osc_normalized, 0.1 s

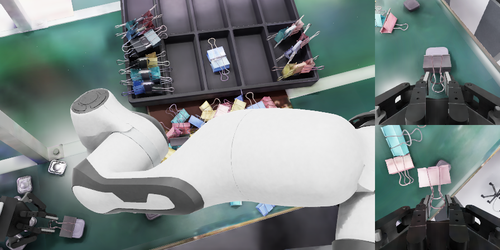R 323 184 120, -38 1 -93, -69 -67 27, 23. L 334 409 54, -22 -57 -79, -90 44 -6, 22. Camera 158 89 936, 36 -10 -93, -27 -96 0

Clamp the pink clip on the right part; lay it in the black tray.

[0.000, 0.000, 0.000, 0.000, 0.000, 0.000, 1.00, 0.000, 0.000, 0.000, 0.000, 0.000, 0.000, 1.00]
